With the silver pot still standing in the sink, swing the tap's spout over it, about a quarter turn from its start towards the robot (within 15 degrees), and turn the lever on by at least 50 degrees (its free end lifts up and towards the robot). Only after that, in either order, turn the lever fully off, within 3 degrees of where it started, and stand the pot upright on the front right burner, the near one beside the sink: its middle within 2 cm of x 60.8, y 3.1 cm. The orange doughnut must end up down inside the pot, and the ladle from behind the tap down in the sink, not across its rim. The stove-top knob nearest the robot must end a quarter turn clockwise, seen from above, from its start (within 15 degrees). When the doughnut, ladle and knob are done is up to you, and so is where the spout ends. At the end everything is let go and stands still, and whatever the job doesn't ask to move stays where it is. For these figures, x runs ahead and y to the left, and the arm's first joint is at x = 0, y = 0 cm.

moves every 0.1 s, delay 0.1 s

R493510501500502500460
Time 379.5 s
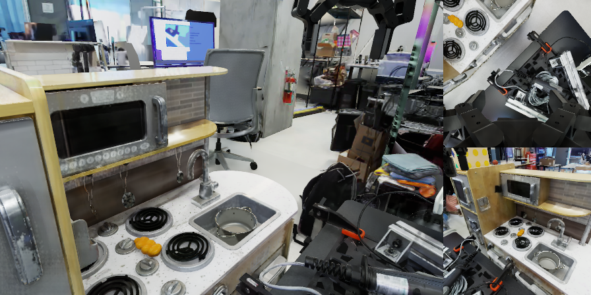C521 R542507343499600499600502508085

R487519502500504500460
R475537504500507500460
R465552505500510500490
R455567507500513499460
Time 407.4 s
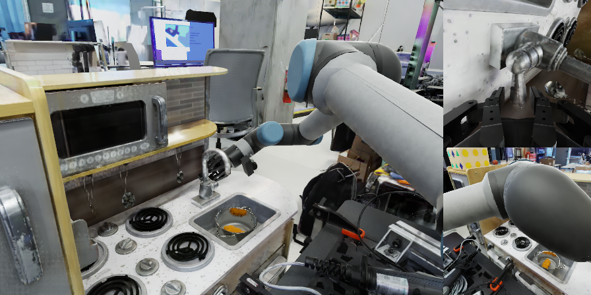C521 R487616461422550462475420446035

hold
hold
R502496499507496503489
R503491498514491507489
R506485496524485512489
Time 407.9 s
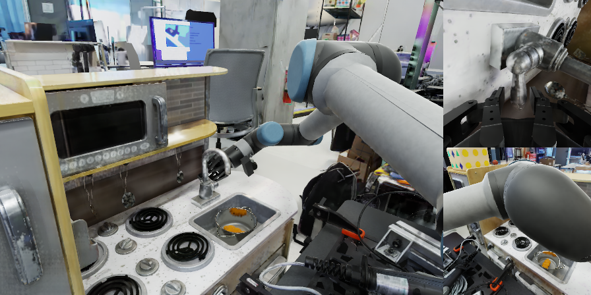C521 R487616461422550462476420445035

R508478495531480516490
R511475494536477518494
R514474493539475520500
R516476491541474520500
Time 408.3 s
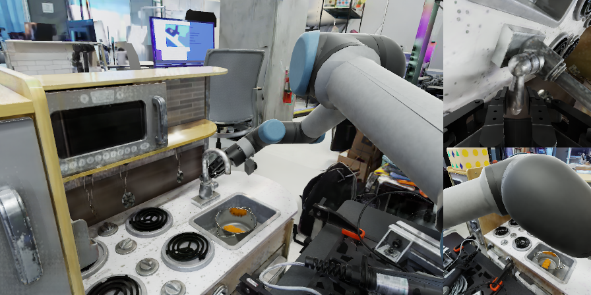C521 R488613459422550462494433426024

R518478490542474521500
R517482491537477518500
R515485492532481516500
R511488495522487511500
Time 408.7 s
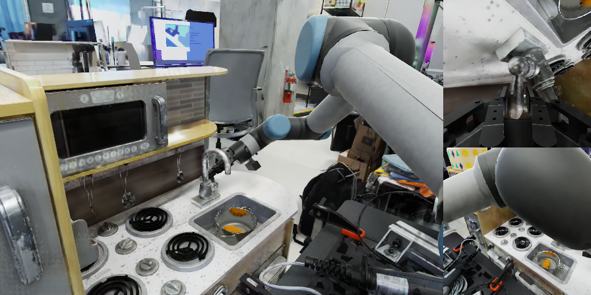C521 R492610456422550462520462410024

R507490498514492507500
R505492500508495504500
R503492502505497502500
R502493502503499501500
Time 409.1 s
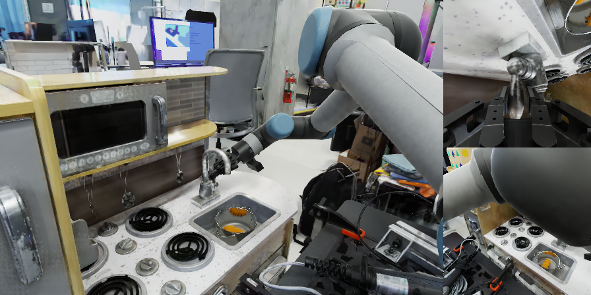C521 R494609454422549462530476408024

R502493503
R501494503
R501495502
R500497501
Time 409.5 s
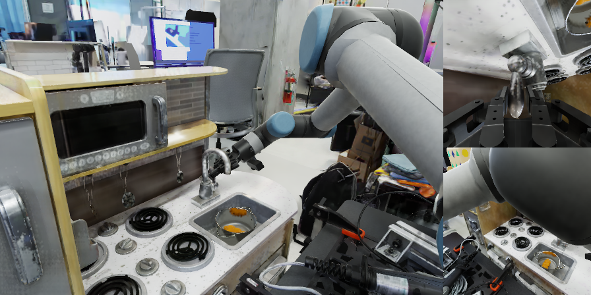C521 R494607454422550463531478407024

hold
hold
hold
hold
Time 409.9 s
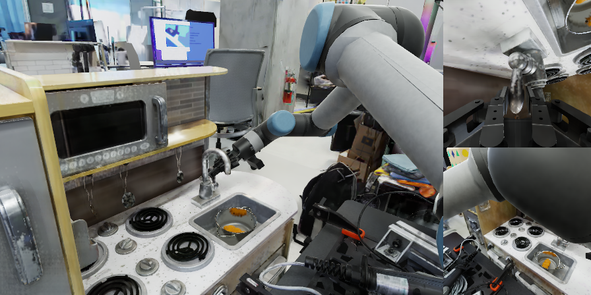C521 R494606455422550463530479407024

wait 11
R497503502493504497500
R494503504487508493500
R490506508478514489500
R487508511471518485500
R486511512467521483500
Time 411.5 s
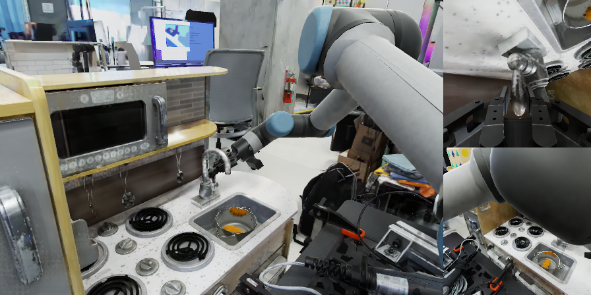C521 R493607455422550463524469408024

R485513512465523482500
R486515512464523482500
R487517511465523482500
R490516509469520484500
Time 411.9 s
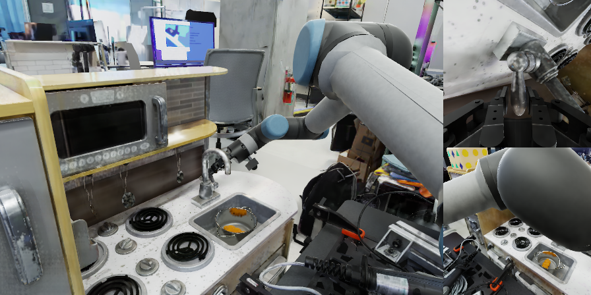C521 R490610458422550462505445417024

R492514507474517486500
R495510505482512490500
R497506503489508494500
R499503502494504497500
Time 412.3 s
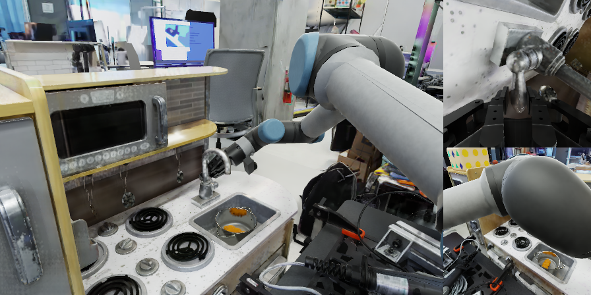C521 R487614460422550462483426435024

R499501501497502499500
hold
hold
R500501501
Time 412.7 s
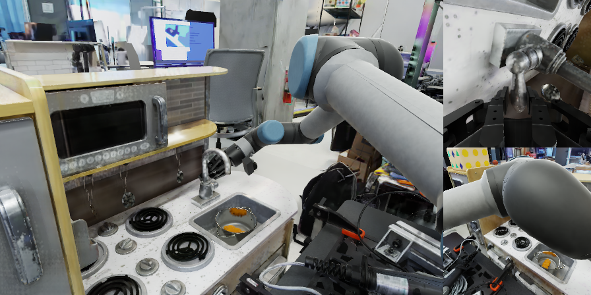C521 R487615460422550462480423439024

R500502501
R500502501
R500503500
R500503500
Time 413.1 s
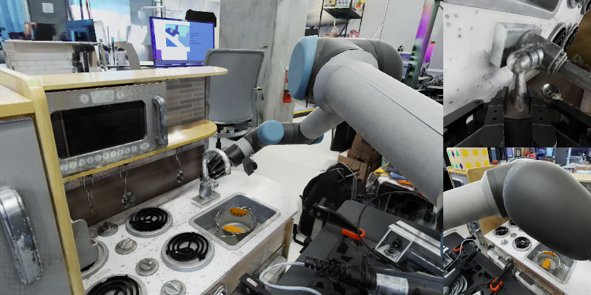C521 R487615460422550462480423439024

R500503500
R500503500
R500503500
R500503501
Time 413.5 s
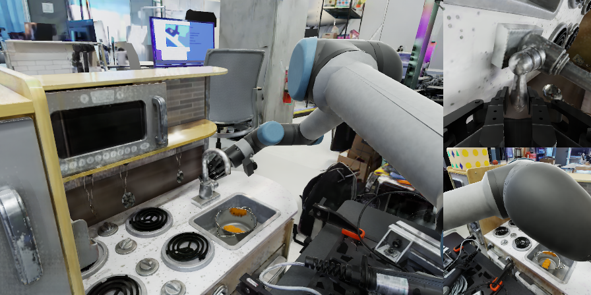C521 R487616460422550462480423439024

R500503501
R500503501
R500502500
R500500500
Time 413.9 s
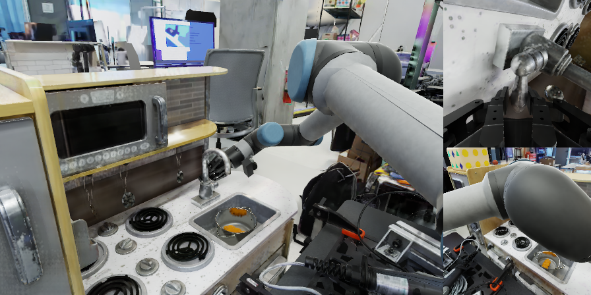C521 R487617460422550462480423439024

R500500500
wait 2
R501500500500500500509
R501500500500500500509
R509494505500500500509
R518489509500500500509
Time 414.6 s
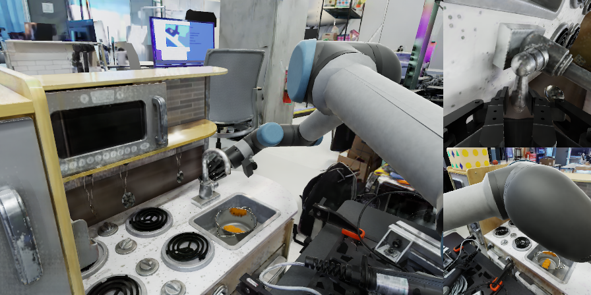C521 R487617460422550462480423439026

R533481510502500498505
R545474511505500497500
R559471497514500490500
R568471482522501484500
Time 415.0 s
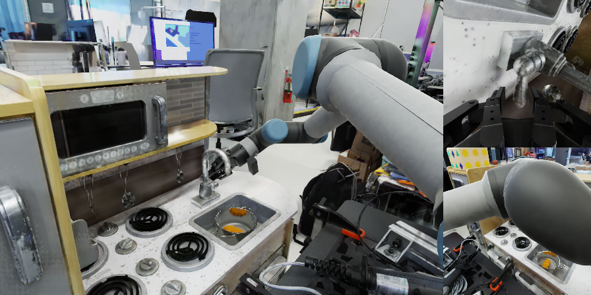C521 R493614462423551463479424439033

R576473467530501478500
R581473456535501475500
R575477450537502473500
R567481447538502472500
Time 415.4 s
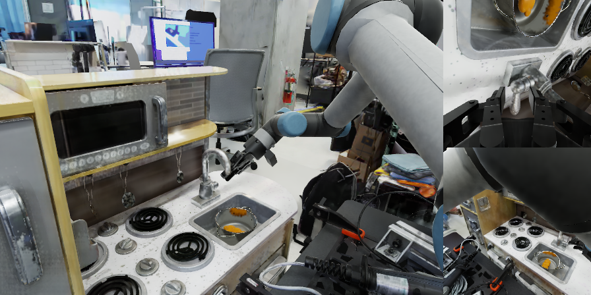C521 R509609455432569475469442425033

R546488447530511471500
R528494449521520472500
R502504448513532471500
R481512447507542471500
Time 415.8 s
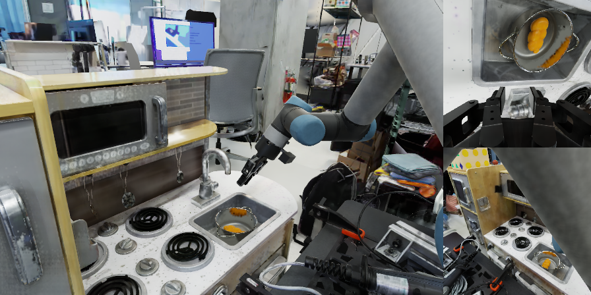C521 R521608442451587498452472417033

R464520445504548471500
R452524443503552471500
R450524446503550473500
R451524449503547475500
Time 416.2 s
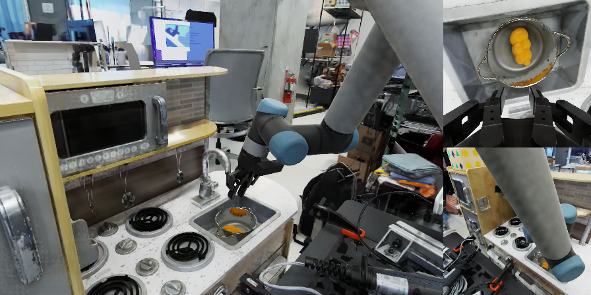C521 R515612431473596513424487436033

R460520458502538480500
R468516467502530484500
R479510478502520489500
R488506487501512493500
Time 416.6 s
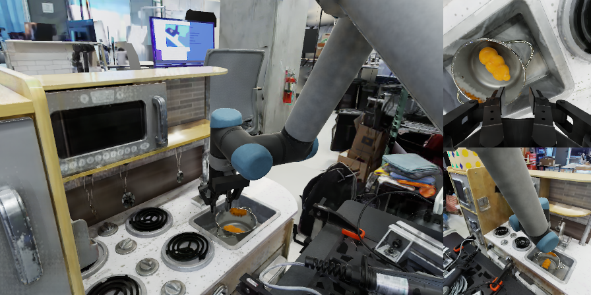C521 R503619419500598519405506470033

R494503493501506496500
R497501497500503498500
hold
hold
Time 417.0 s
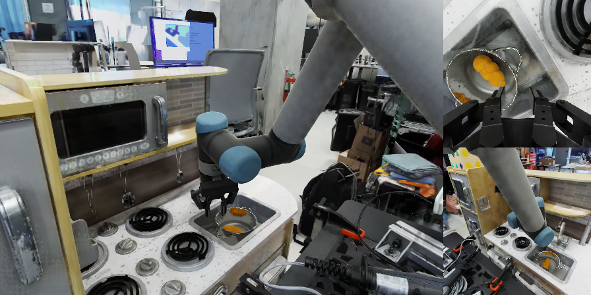C521 R501620417506598519403510478033

hold
hold
hold
hold
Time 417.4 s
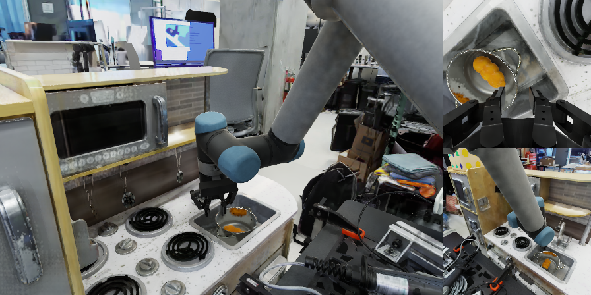C521 R501620417507598519403511478033

R501510505503502501493
R502522509506504502493
R503532512509506502493
R504540515511507502490
R504537513509506502500
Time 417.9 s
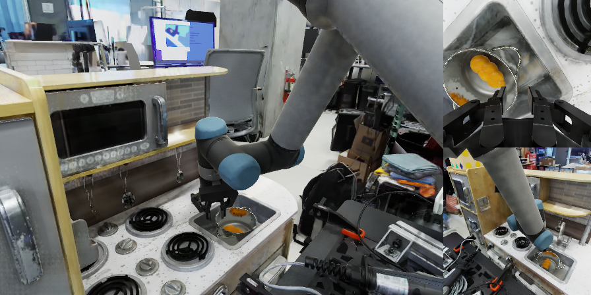C521 R501624418506597523402511481028

R503532511507505501500
R502522507504503501500
R501514505
R501508503
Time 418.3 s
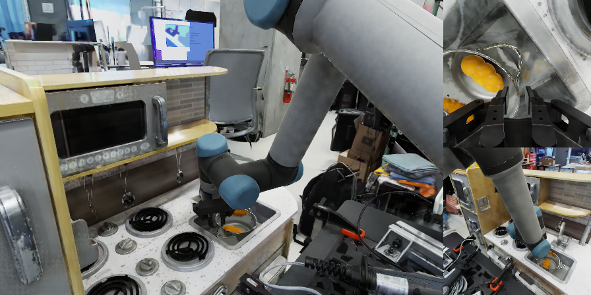C521 R502632421507596528402511486023

R501504502
R501503501
R501502501
hold
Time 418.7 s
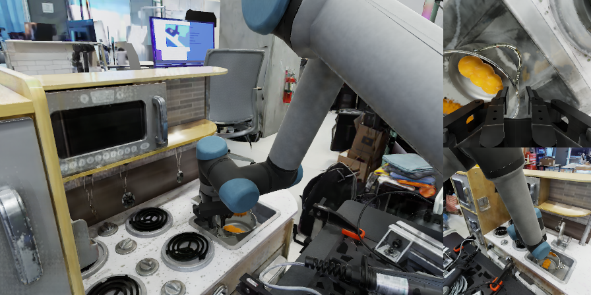C521 R502633421507596529402511486023

hold
hold
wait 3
R499499500500500500477
R499499500500500500477
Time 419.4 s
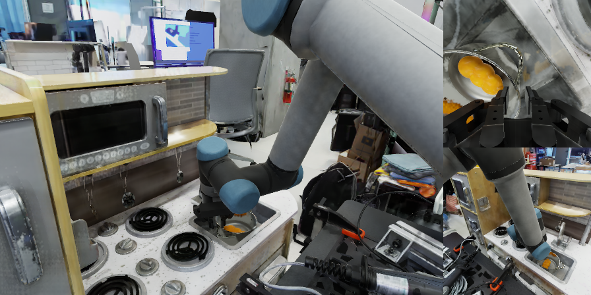C521 R502633421507595529401511487023

R499499500500500500477
hold
R500500499500500500483
R500500499500500500494
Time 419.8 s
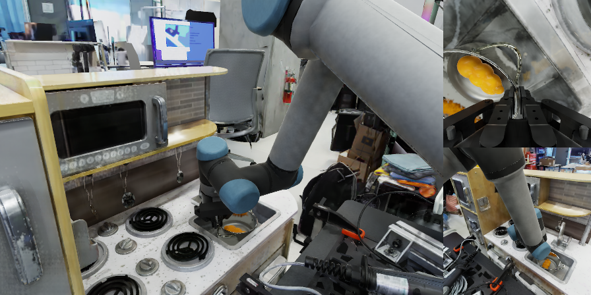C521 R502633421507595529401511487006

R500499499500500500494
R500499499500500500494
R500500500
R500500500
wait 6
R500487500
R499474501
R499450502
R499430503
R493422497
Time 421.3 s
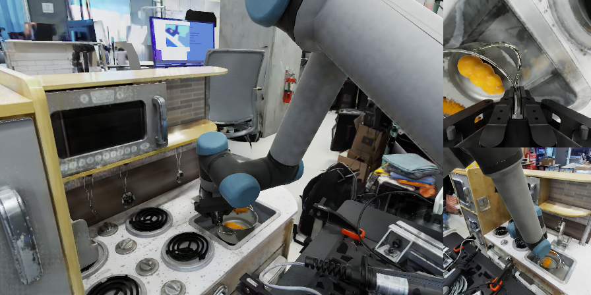C521 R502630421507596529401511487006

R488421491
R474438471
R461455453
R449471436
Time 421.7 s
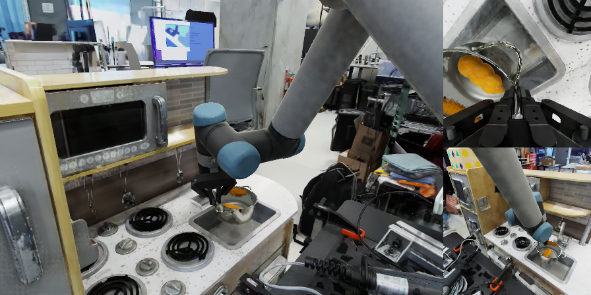C521 R500612420507596529401511487006

R441483425
R437489419
R435493416
R441499424
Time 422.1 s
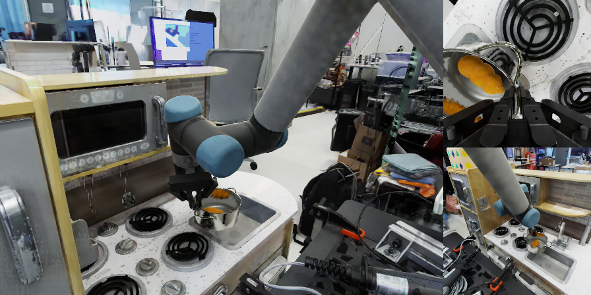C521 R485606403507596529401511487006

R448505433
R461511452
R474518468
R484520482
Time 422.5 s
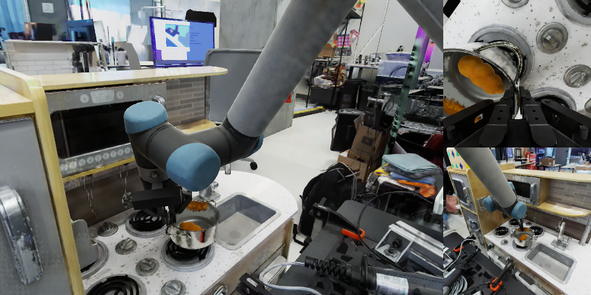C521 R472606386506596529401511487006

R492520491
R496515496
R498510499
R499506500
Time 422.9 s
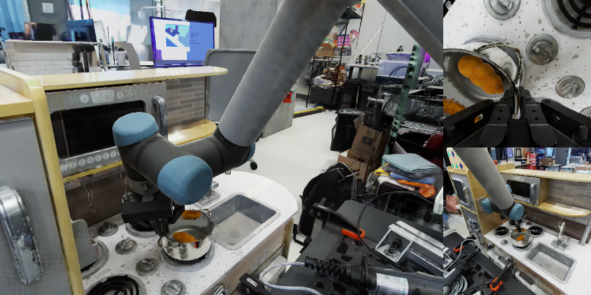C521 R470611383507596529401511487006

R499504501
R499502501
hold
hold
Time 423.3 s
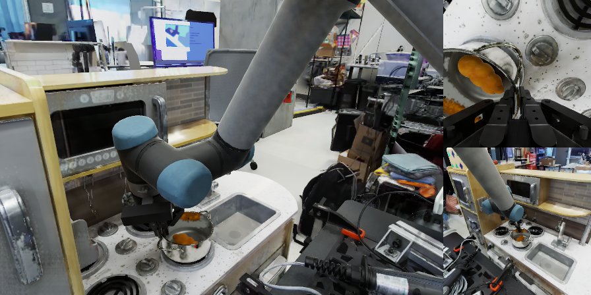C521 R469612383507595529401511487006

hold
hold
hold
R500500500500500500517
R500500500500500500517
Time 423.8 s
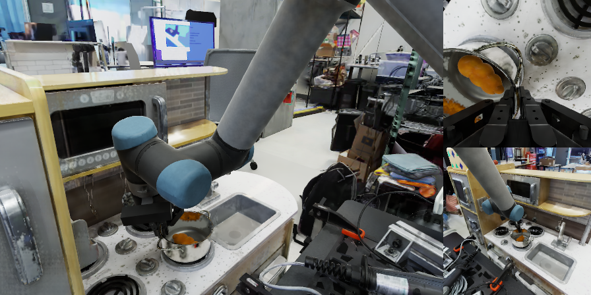C521 R469612383507595529401511487006

R500488496500500500517
R499475492500500500517
R502463496501498501514
R505453502503497502500
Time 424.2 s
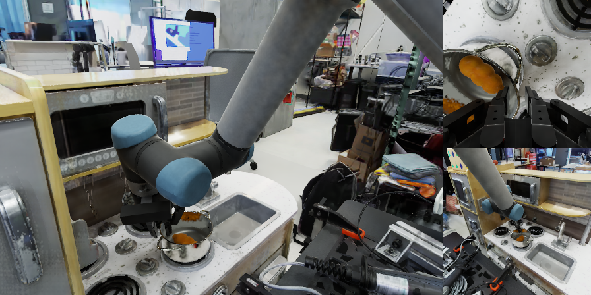C521 R469610382507595529401511487023

R516456524509494505500
R526462544513491508500
R537468566518488511500
R545472581522486513500
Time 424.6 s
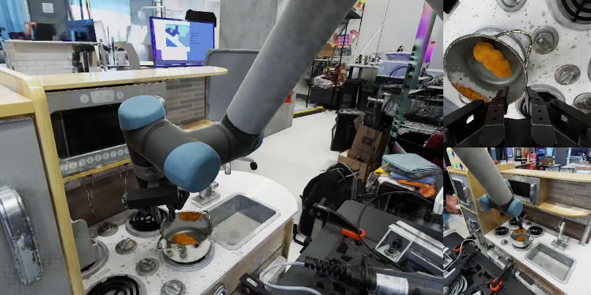C521 R472601386502594534402508483023

R542477590525485514500
R537481595527486515500
R515492597530489514500
R494502597533493513500
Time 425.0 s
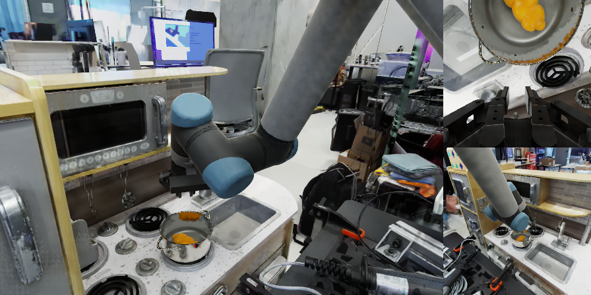C521 R481595407487585551404502472023

R478510591533496512500
R468514585532498511500
R469514568527499510500
R473513554522500508500
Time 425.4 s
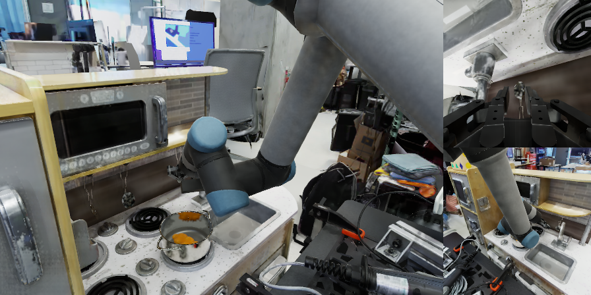C521 R479596427477569569405500468023

R482509535515500505500
R490506521509500503500
R495503511505500501500
R498502506
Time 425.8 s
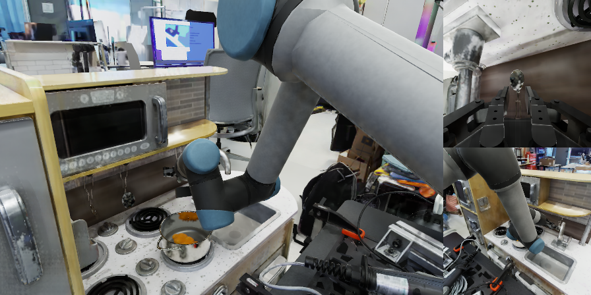C521 R473599439473554580405500468023

R500501503
hold
hold
hold
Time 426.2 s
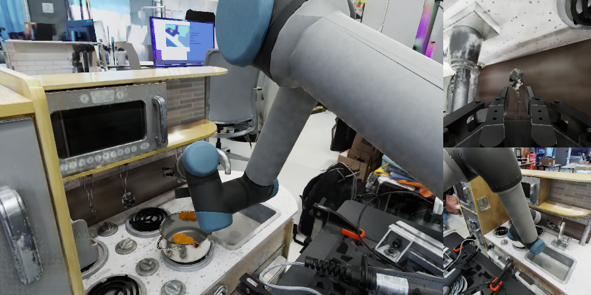C521 R472599440473553580405501468023

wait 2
R497501507501501502500
R493501514501501503500
R489502520502502504500
R487503524503502505500
R488502523503502504500
